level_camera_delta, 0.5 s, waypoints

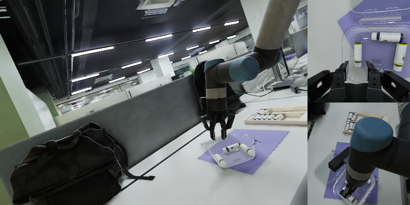R 179 266 612, -29 96 1, 96 29 -2, 32. Camera 384, -3 7 100, 93 37 0

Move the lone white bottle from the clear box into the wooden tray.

R492517502499499501499
